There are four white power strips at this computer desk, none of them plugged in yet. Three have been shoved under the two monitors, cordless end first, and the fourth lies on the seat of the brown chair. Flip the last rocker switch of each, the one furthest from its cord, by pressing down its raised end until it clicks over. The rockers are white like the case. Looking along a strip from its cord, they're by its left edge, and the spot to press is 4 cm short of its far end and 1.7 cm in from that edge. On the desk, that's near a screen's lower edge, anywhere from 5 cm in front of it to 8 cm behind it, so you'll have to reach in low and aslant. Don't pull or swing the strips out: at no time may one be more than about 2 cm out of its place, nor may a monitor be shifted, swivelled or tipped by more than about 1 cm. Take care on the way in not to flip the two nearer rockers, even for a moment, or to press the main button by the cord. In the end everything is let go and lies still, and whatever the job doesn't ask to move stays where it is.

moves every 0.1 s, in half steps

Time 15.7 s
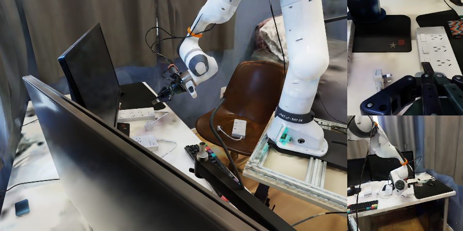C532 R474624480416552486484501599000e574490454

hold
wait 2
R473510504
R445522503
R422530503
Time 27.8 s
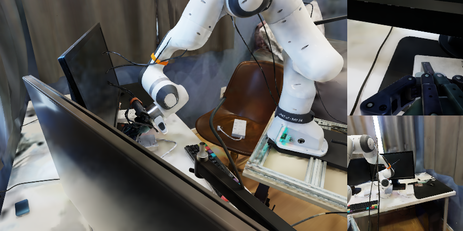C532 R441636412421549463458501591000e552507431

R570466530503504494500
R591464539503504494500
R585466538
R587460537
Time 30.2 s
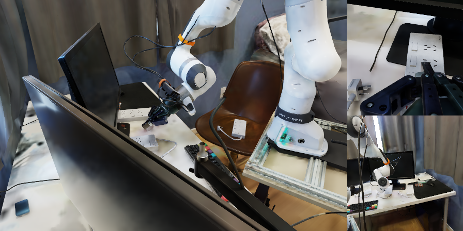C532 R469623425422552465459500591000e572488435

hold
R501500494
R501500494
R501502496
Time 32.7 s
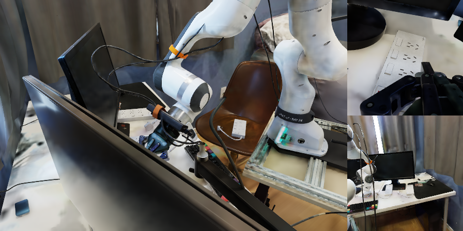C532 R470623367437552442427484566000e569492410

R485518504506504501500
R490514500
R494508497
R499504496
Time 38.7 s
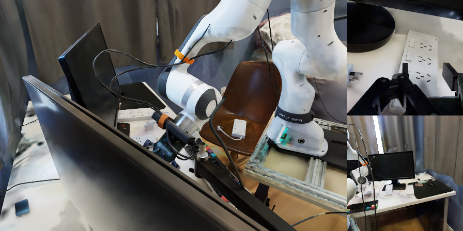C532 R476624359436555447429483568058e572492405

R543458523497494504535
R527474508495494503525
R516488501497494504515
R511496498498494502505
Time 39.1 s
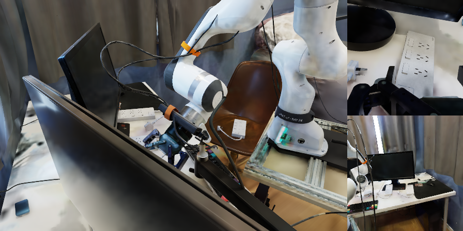C532 R479620361435555447429483568088e577487408

R507500495498494502500
R505500497
R503498496
hold
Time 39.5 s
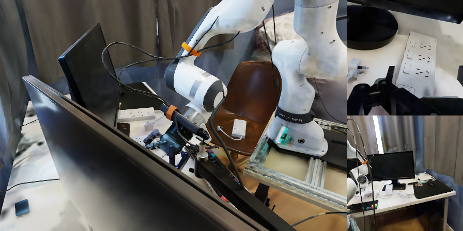C532 R480620361436554445427482566088e577487408

hold
hold
hold
hold
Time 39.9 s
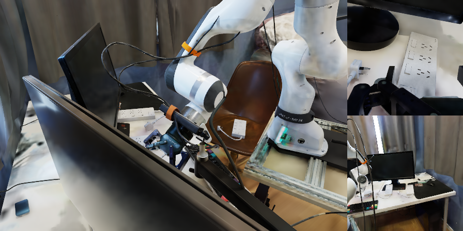C532 R480620360437554444427483566088e577487408

hold
R482512487498502500460
R468526472494504497460
R449542455493508495460
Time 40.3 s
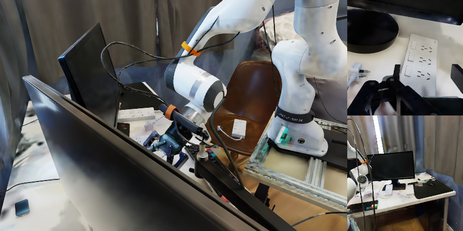C532 R479620359436553444428484567068e576488407

R432560442491510492460
R422574432491512490460
R436568445495510491460
R434570445495510491460
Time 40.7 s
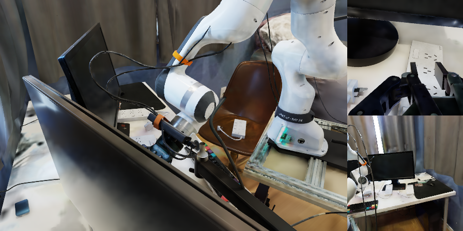C532 R472624352436551443429490570026e571494402

R430570446495512491469
R421570440494514489479
R435562453495512491489
R439562453499510492500
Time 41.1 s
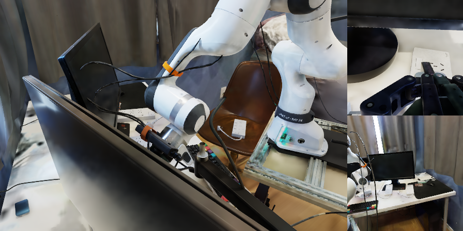C532 R464629345436550442431495572000e565502397

R442560460499510492500
R443554462501510492500
R451550468501510492500e471562465
R458546473501508494500e475558468
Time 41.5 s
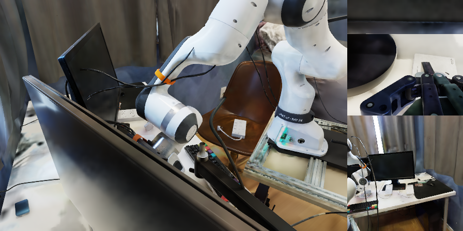C532 R458633339436550442432497573000e562508394

R463544476503508494500
R467542480505506495500
R470540485505506495500
R472538487505506497500
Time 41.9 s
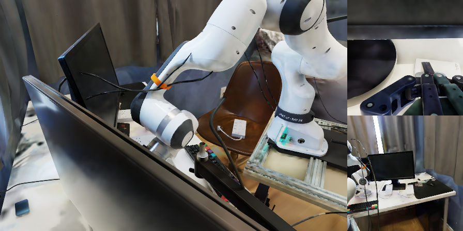C532 R454634336436550442432498574000e560511391

R473536490505506497500
R475538490505506497500
R477536490505506497500
R481534493505506495500
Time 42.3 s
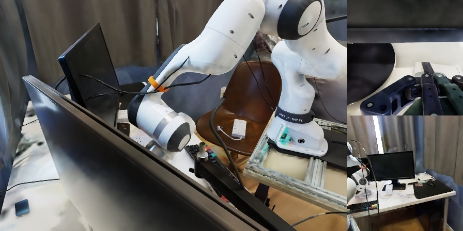C532 R452635335435550443432497574000e559513391

R487532496505506495500
R490530498505506495500
R492530501505506497500
R492530501503506496500
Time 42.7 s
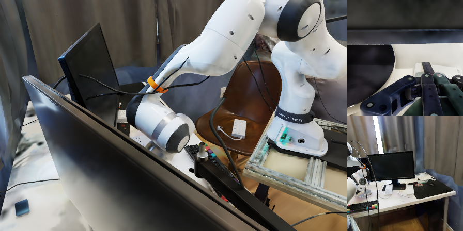C532 R451636334435551443433497574000e559515390

R492530501503506496500
R492526501503504496500
R494520499
R496510499
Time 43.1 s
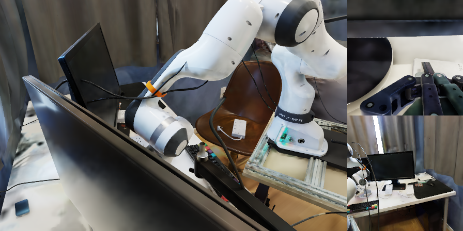C532 R451639335435553445434497575000e558517389

hold
R500496500
R502494500
R502494500
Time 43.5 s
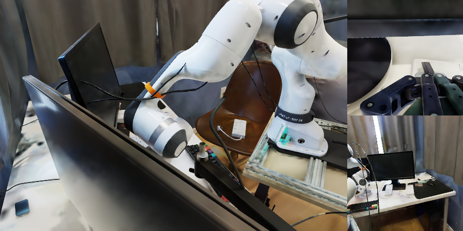C532 R450640334435553445434497575000e558518389

R504496501
R504496501
R504496501
R504496501
R504496501
R504496503
R504496503
R504496503
R504502503
R504510503
R503522505
R503530505
R503536505
R503540505
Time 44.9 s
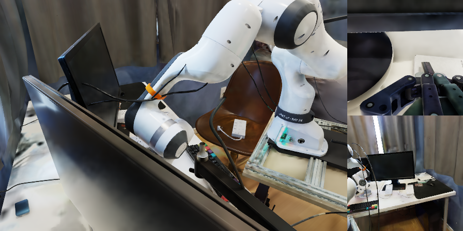C532 R451641335435553445434498576000e557518389

R502538502
R502542502
R502542502
R502540502
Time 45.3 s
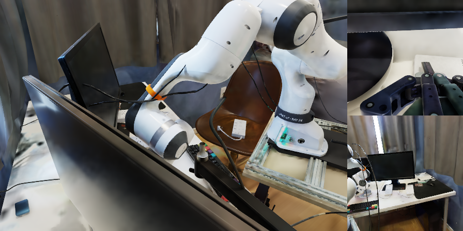C532 R451642335435553445435499576000e557518389

R501538504
R501538504
R503508505
R505478507
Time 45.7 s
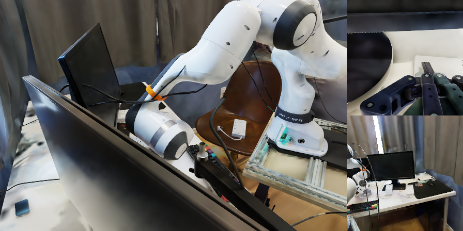C532 R451642334435552445435499576000e557518389

R523472522
R543464537e531442511
R562454553e541424521
R573444563
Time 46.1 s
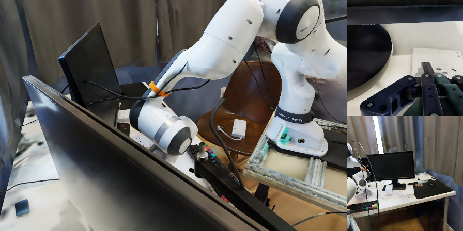C532 R455640339435554446435499576000e559514390

R581436564
R569442550499496506500
R569438548499496506540
R571434548499496506540
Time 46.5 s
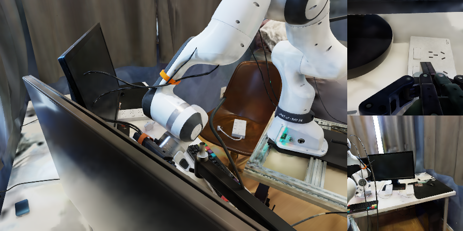C532 R464636347436555447435498576009e564505395

R572432552499496506540
R564436545497496506540
R576420555497496506540
R589404565497496506540
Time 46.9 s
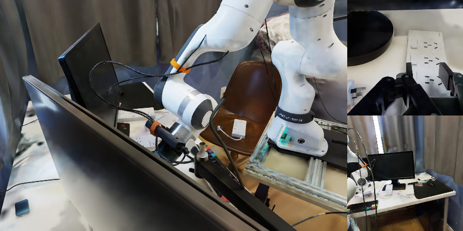C532 R473630355435555447436498577048e570496400

R573416550497496506540
R554430531497496508535
R531452511495494507525
R516470501497494506515
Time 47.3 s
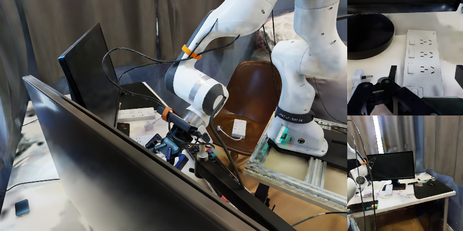C532 R480622360435555447436498577085e577489406

R509482497497494506505
R503484496497494506500
R502486498499496504500
R502488498
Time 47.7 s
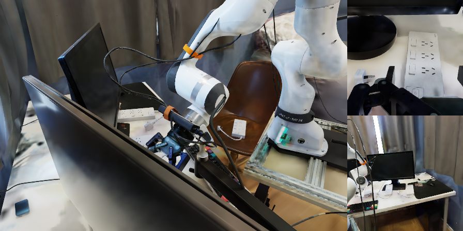C532 R481621360435553446435497576088e577488406

R502490498
R500494498
hold
hold
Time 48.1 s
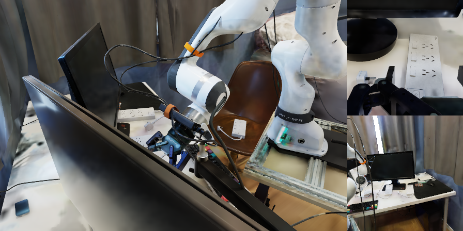C532 R481620360435552445434497575088e578487406

R500504502
R500504502
hold
hold
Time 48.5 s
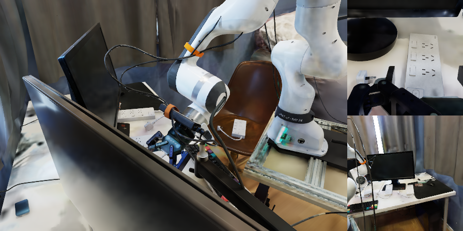C532 R481620360435553445434497575088e578487406

hold
hold
hold
hold
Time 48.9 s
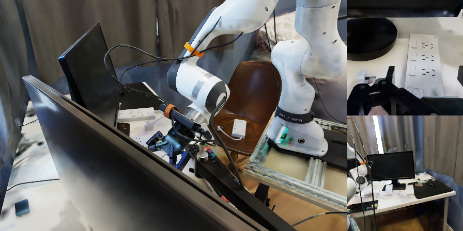C532 R481620360435553445434497575088e578487406

hold
hold
hold
hold
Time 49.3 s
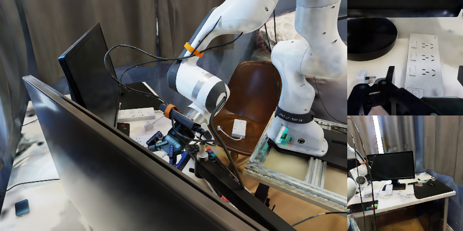C532 R481620360435553445434497575088e578487406

done
